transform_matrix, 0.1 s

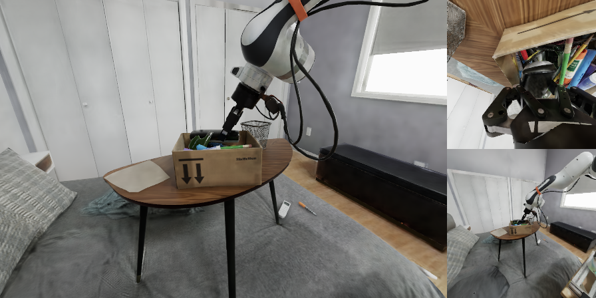R 652 237 105, 34 37 -87, -75 66 -1, 58. Camera 121 552 261, 82 -48 -31, -52 -86 -3
matrix: -0.567 -0.750 0.340 0.652 -0.655 0.661 0.367 0.237 -0.500 -0.015 -0.866 0.105; gripper: 0.058

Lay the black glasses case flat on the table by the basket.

matrix: -0.522 -0.799 0.297 0.644 -0.692 0.601 0.399 0.213 -0.498 0.003 -0.867 0.146; gripper: 0.017
